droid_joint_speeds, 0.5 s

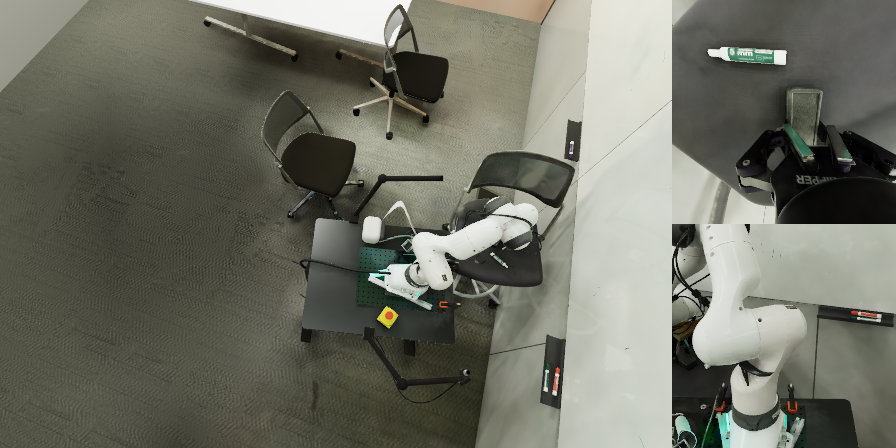R joints 27 46 9 -112 -19 157 -4, 467 357 -101, 0 0 -100, -81 59 0, 50. Camera -333 -531 1768, -6 41 -91, 99 14 0

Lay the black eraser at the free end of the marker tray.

[-0.13, -0.36, 0.09, -0.21, 0.03, -0.15, -0.10, 0.89]
